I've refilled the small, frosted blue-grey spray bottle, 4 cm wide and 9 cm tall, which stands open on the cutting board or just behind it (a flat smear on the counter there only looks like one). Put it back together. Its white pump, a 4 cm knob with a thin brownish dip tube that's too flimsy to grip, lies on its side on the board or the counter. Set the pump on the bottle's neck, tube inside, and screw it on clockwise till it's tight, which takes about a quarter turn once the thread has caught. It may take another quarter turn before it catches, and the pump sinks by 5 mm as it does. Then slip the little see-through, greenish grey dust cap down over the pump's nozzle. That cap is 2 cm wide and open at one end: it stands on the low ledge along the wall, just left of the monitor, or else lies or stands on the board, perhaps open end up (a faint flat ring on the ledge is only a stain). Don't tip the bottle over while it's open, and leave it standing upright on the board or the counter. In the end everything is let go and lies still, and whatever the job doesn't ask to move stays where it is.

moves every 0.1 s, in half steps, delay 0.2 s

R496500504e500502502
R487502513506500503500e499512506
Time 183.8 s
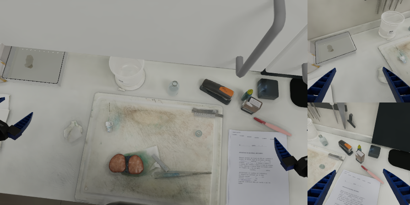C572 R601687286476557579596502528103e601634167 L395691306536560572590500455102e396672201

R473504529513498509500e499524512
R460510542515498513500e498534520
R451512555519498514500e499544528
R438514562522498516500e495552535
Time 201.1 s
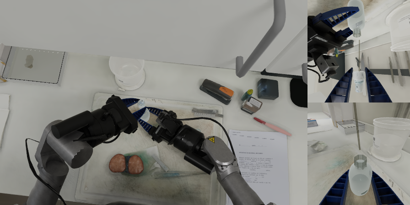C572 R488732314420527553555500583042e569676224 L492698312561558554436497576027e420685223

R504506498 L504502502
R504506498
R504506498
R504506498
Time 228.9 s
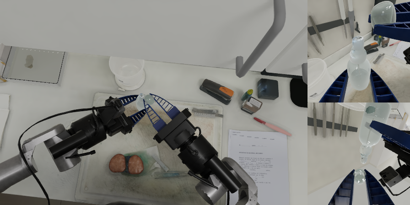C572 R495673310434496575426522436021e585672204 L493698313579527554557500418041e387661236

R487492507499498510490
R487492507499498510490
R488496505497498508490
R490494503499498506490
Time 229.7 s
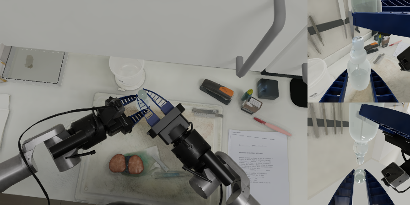C572 R491670312432490573426511433021e583673209 L493698313579527554557500418041e387661236

R493500507499496506490
R493504507499498506490
R492504505499498506490
R492502505499498506490
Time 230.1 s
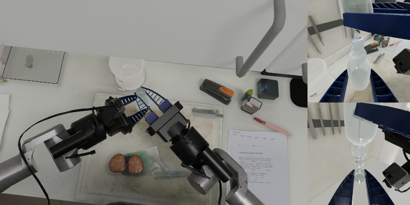C572 R489670313432488572427507432021e583673212 L493698313579527554557500418041e387661236

R493502507497498506490
R493502507497498506490
R493502507499498506490
R494502505
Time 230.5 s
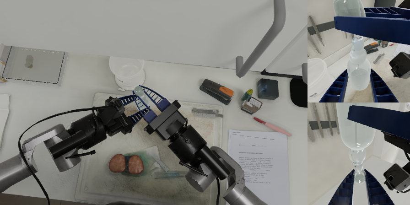C572 R488671315431486571428502431021e582673215 L493698313579527554557500418041e387661236

R496502500
hold
hold
hold
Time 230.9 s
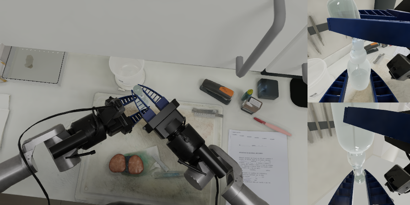C572 R487671315431484571428500430021e581673217 L493698313579527554557500418041e387661236

R502504502
R504506504498500498490
R504508504
R506504503498500498490
R509506505
R509506505498500498490
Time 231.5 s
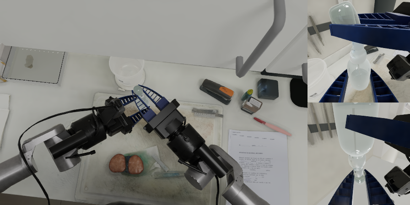C572 R487672316431486571428500430021e582673217 L493698313579527554557500418041e387661236

R504506504
R504504500
R504506498
R506508495
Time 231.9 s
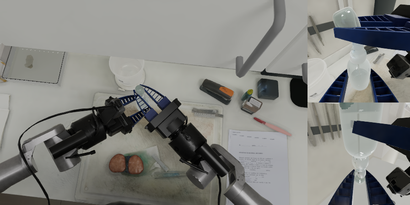C572 R488673316431487571428500430021e582672217 L493698313579527554557500418041e387661236

R506508495
R508506495502500502490
R506504495
R504508498511500509490
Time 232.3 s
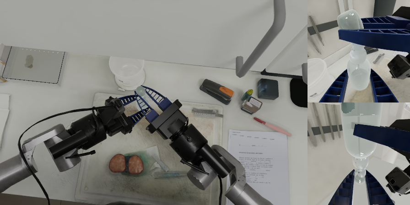C572 R489674316431486571428500430021e583672217 L493698313580527554557500418041e387661236

R504508498520502518490
R502514500520500518490 L498502504
R500516500518500516490 L498502504
R500516500515500515490 L498502504
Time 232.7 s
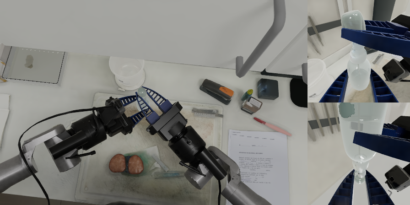C572 R490673315433475570428500431021e581672219 L493698313580527554556499417041e387661236

R500516502507500507490
R498516502
R500512502
R500510500
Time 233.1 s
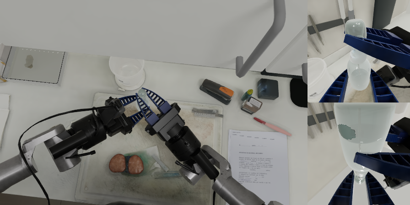C572 R490676315436461566428499430021e574675224 L493699313579527554557500418041e387661236

R500510500
R498510500
R498512500
R500508500
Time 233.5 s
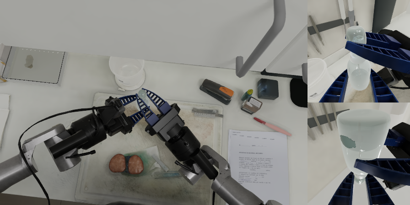C572 R490677315436461566428499430021e573675224 L493699314579527554557500418041e387661236

hold
hold
hold
hold
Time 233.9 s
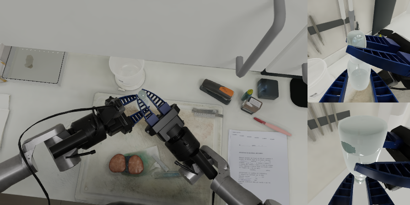C572 R490679315436461566428499430021e572675225 L493699314579527555557500418041e387661236

R500502500500500498522
R500502500500500498522
R500500498500500500515
hold
hold
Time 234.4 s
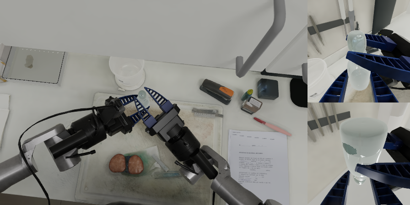C572 R490679315436462566428500430040e572675225 L493699314579527555557500418041e387661236

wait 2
R507498491 L500512498
R517494484 L500524498
R522496482 L498532500
R521496484 L498530500
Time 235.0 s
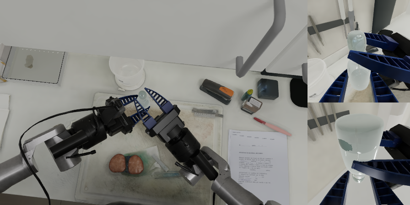C572 R491679314436461566428499430041e573675224 L493699314580526554557500418041e388661236

R521496484 L498530500
R523496484 L498530498
R524496482 L498532498
R521494484 L498530498
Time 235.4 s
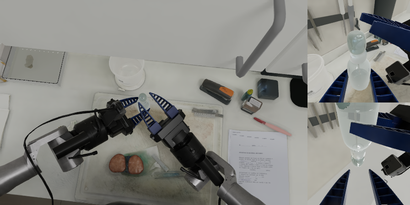C572 R494678310436461566428499430041e577674220 L493704314580526554557499418041e389663236

R521494484 L498530500
R522494482 L500532500
R524494482 L500532500
R521494484 L500528500
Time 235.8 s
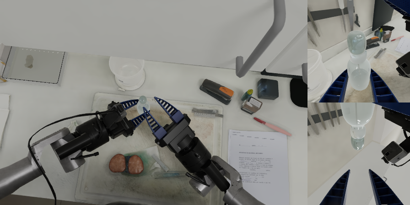C572 R498677306436461566428499430041e581673217 L493711314580527554557499418041e391666236

R513496493 L498526500
R506498497 L498528500
L498532500
L500528500
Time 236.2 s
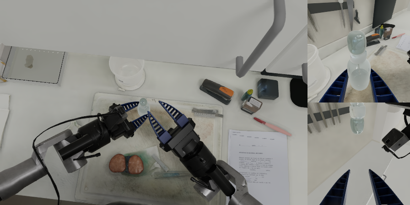C572 R501676303436461566428499430041e584672214 L493716314580527554557499418041e393668236

L500528500
L500528500
L500532500
L500528500
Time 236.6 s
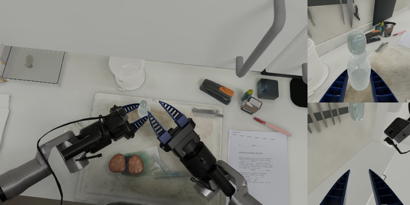C572 R501676303436461566428499430041e584672214 L493722314580527555557499418041e396670236

L498528500
L498528500
L500530498
L500528500
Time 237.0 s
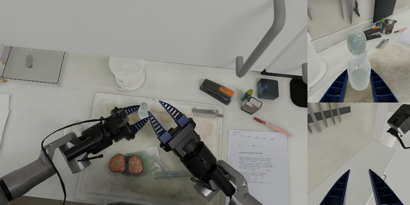C572 R501676303436461566428500430041e584672214 L493728314579527555557499418041e399672236

L500522500
L498518500
L500510500500500502522
L500504500500500502522
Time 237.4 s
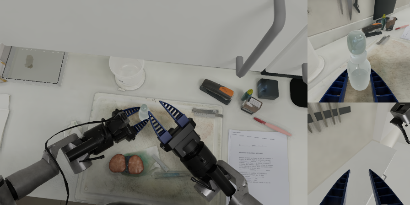C572 R501676303436461566428500430041e584672214 L493732314579527555557499418041e401673237

L500500500500500502515
hold
hold
L496502500
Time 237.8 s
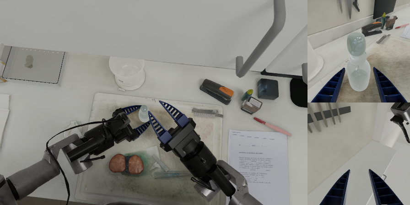C572 R501676303436461566428500430041e584672214 L493733313579527554557499418062e402673237

L496502500
L489496495
L483488488
L479486486
L481482488
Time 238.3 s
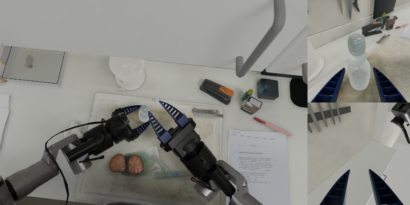C572 R501676303436461566428500430041e584672214 L492732313579527555557500418062e400673236

L481480490
L483480490
L485484489
L487486491
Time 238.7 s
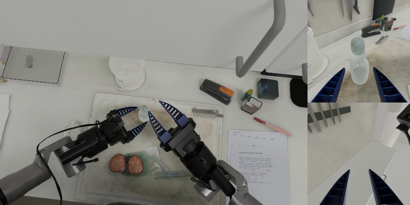C572 R501676303436461566428500430041e584672214 L488728310579528555557500418062e396670234

L487486491
L489490493
L491490495
L494488497
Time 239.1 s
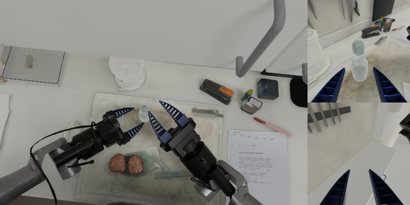C572 R501676303436461566428500430041e584672214 L486726309579528555557500418062e393668232

L494488497
L494490497
L494492497
L494492497
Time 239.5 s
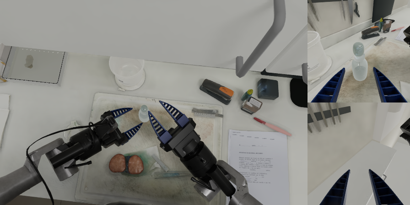C572 R501676303436461566428500430041e584672214 L485723308579528555557500418062e390667231

L496492496
L496492496
L496492496
L494494497
